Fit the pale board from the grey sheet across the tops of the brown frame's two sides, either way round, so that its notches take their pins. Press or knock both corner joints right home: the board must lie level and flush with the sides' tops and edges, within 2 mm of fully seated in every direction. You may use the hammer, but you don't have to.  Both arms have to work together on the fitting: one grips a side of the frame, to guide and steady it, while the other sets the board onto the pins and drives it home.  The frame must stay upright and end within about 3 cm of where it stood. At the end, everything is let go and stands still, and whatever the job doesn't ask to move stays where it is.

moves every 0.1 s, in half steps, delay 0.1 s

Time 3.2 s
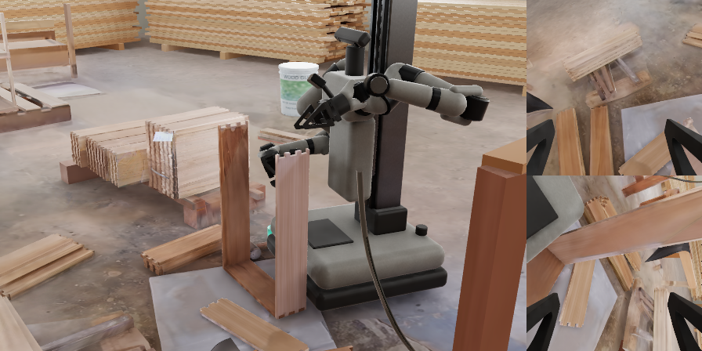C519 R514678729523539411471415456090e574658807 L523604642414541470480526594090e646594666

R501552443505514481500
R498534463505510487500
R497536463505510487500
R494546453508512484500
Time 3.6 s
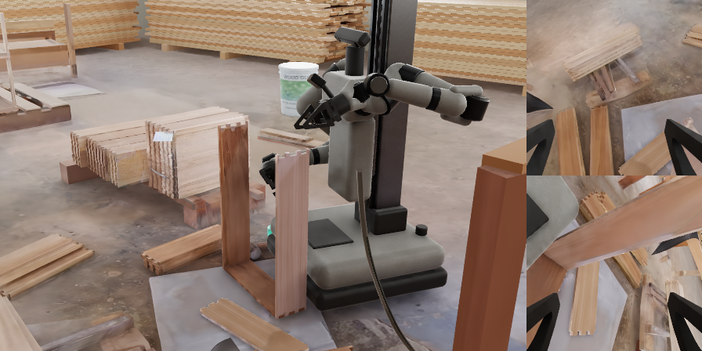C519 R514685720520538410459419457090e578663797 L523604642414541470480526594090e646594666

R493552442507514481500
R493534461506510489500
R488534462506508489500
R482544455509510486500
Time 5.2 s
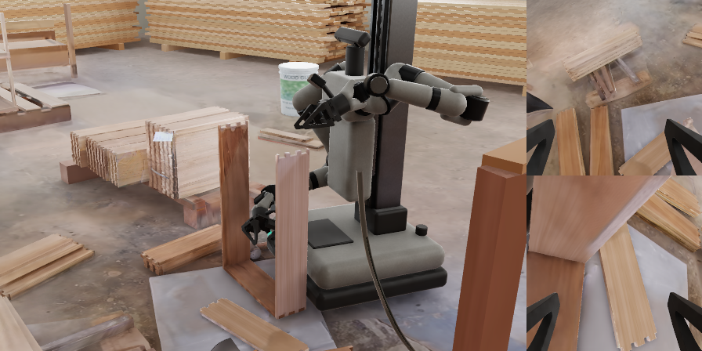C519 R501720690514554417425451455090e569671769 L523604642414541470480526594090e646594666

R456558474516508486500
R466534477511506493500
R460532481511506493500
R457544484515508488500
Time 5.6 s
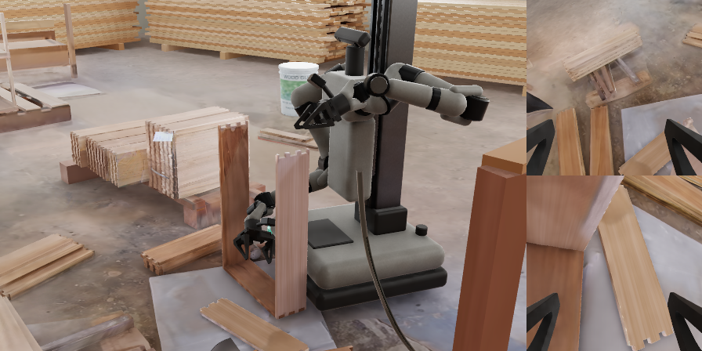C519 R495730686515560421419461456090e561671764 L523604642414541470480526594090e646594666

R448556485518512485500
R457530491511510493500
R473508499e473498503 Le500500500
R467522498509508493500
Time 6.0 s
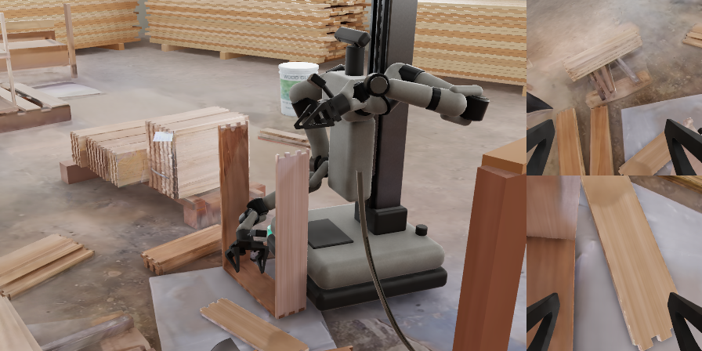C519 R488738683515565425414472458090e552670759 L523604642414541470480526594090e646594666

R455548496517514483500
R456540493516514486500
R451524489515518488500
R457528491517522483500
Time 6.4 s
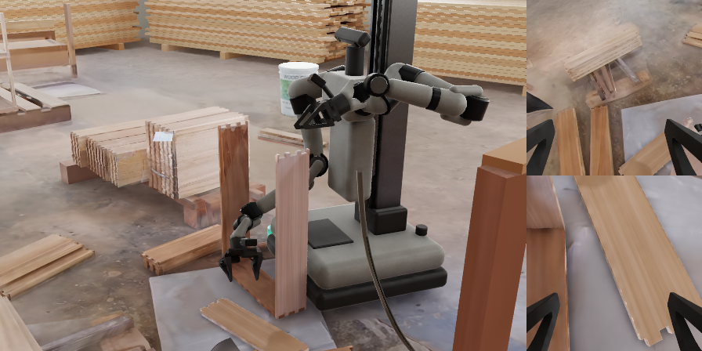C519 R483745682517569430408485463090e544669755 L523604642414541470480526594090e646594666

R472524496511516487500
R475516493510518489500
R475520493514524484500
R481516493511518487500
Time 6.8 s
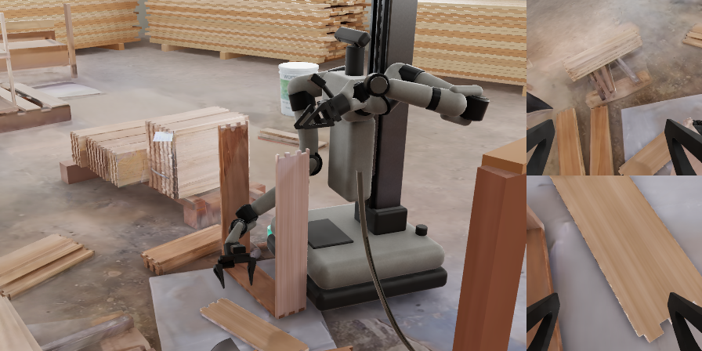C519 R478750680516573434403499475090e539666750 L523604642414541470480526594090e646594666

R482510491510518491500
R482512496513522488500
R489512494510520489500
R490508492510520489500
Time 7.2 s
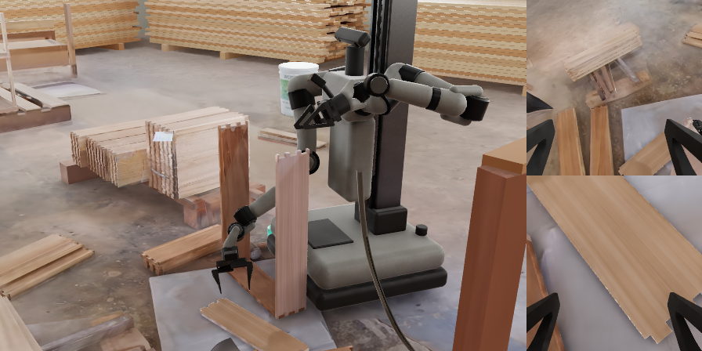C519 R476753678514576437401510489090e536664744 L523604642414541470480526594090e646594666

R489510496512524485500
R491508495510520489500
R492504493511522487500
R494504494512528483500
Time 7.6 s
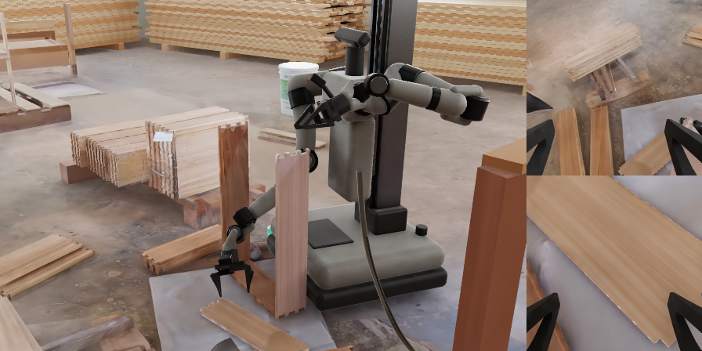C519 R476755676513579439402520505090e535661740 L523604642414541470480526594090e646594666

R493502495510518491500
R492498497504506499500
R494502506
R494504511
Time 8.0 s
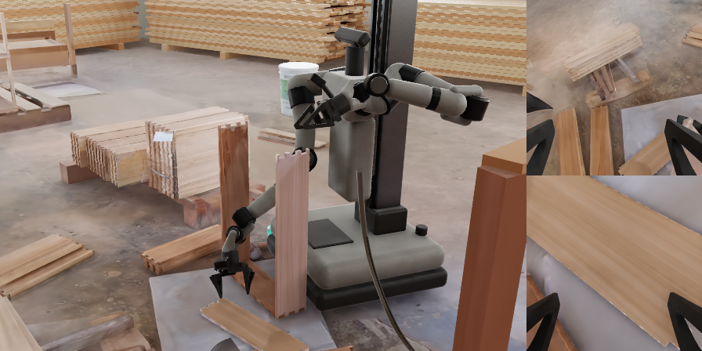C519 R476755674512580441405526516090e534659736 L523604642414541470480526594090e646594666

R495502509
R493502508
R494502506
R496502505
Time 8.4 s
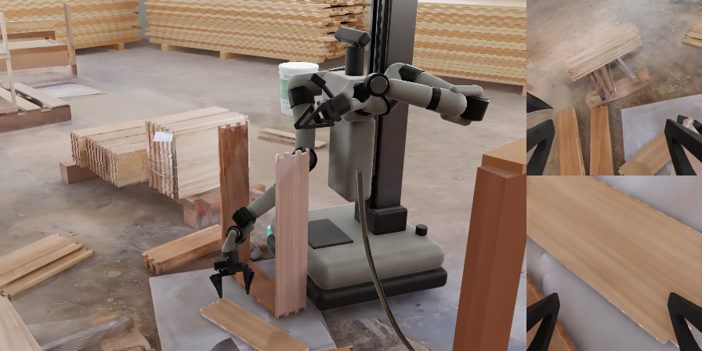C519 R476755675512580442405526516090e534659736 L523604642414541470480526594090e646594666

R497500503
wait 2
R504512512
R508526524
R512528519
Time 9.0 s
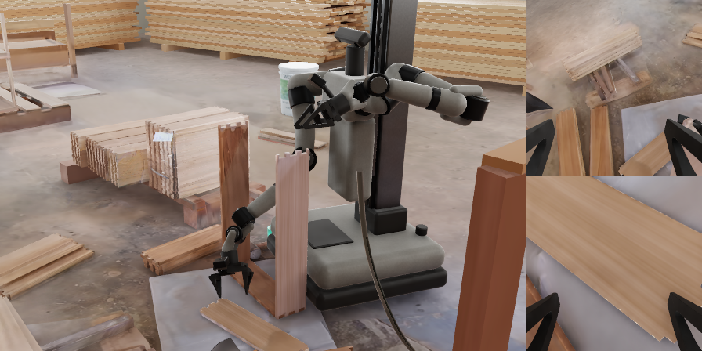C519 R475756676511581442405525517090e533659737 L523604642414541470480526594090e646594666

R512524513
R510512502
R508508503
R517516511
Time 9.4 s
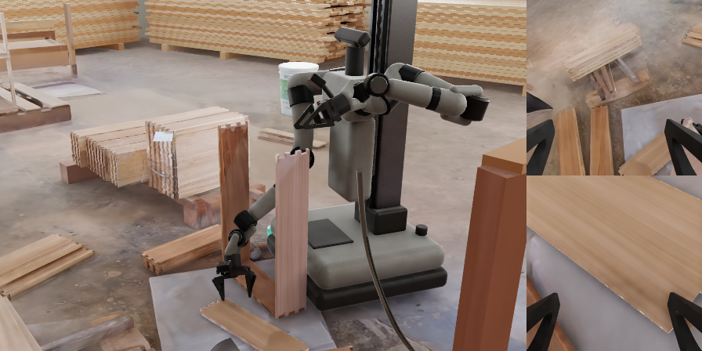C519 R477760679511581443405525517090e532659738 L523604642414541470480526594090e646594666

R523520513
R530524517
R534524519e520518520
R534524523503494497500
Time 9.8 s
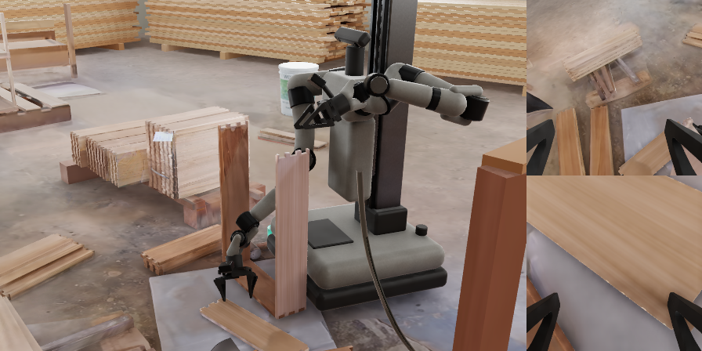C519 R478762680509580441404523516089e533661740 L523604642414541470480526594090e646594666

R534522525508490496500
R534522529512482496500
R535524534516476497500
R536524536516472497500
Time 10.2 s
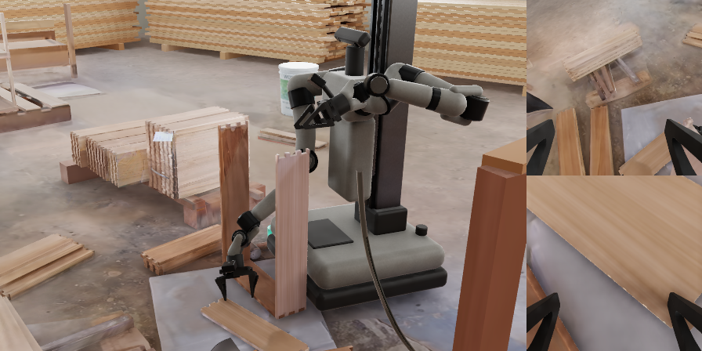C519 R479762682512582445402520509089e535662742 L523604642414541470480526594090e646594666

R535524538516472497500
R536524541518472498500
R536524541518472498500
R536524543518472498500
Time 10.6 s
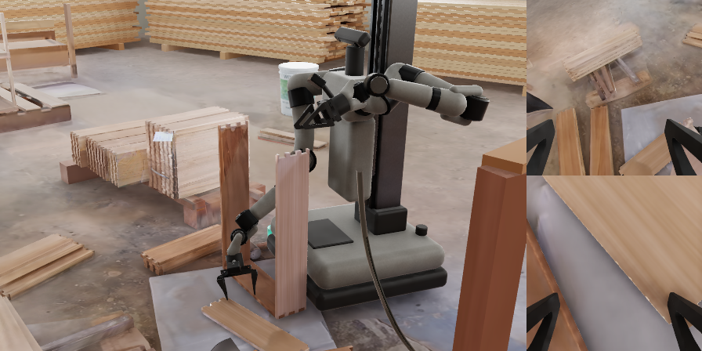C519 R481762685519587455402517492089e533662744 L523604642414541470480526594090e646594666

R536524543518472498500
R536524543519472500500
R536526543519474500500
R535526545517474500500
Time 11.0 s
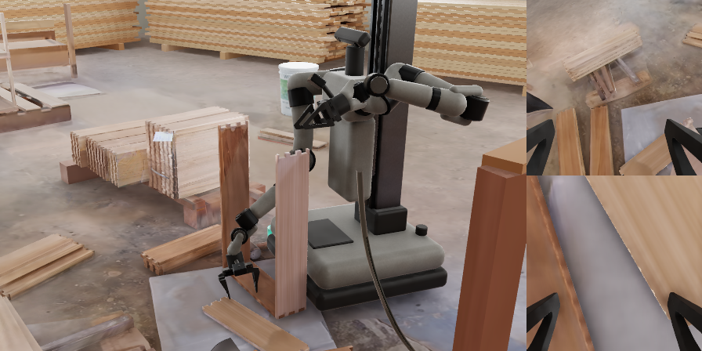C519 R483763689522592467404514476089e533663747 L523604642414541470480526594090e646594666

R535524545517474500500
R536526547519472500500
R536526547519472500500
R536526547519474500500
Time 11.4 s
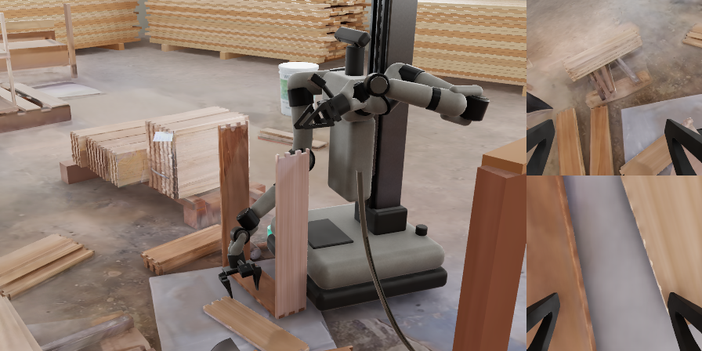C519 R484763692521595479409511461089e532663749 L523604642414541470480526594090e646594666

R535526549519474500500
R536526547517478500500
R535524545516482497500
R515506523512488496500
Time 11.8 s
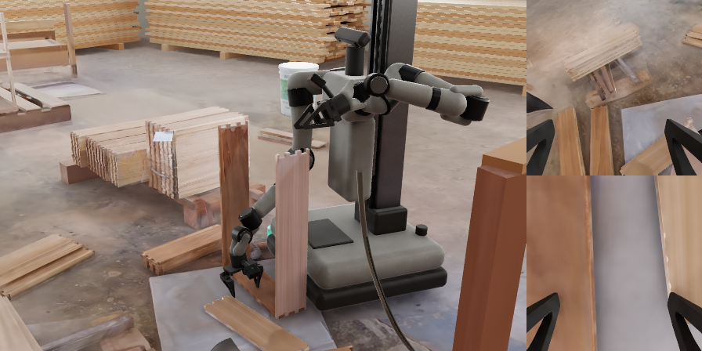C519 R486765697519598490415512449089e532663751 L523604642414541470480526594090e646594666

R485474484505494498500
R486454480501498498460
R492442482497498501460
R483476489493492512460
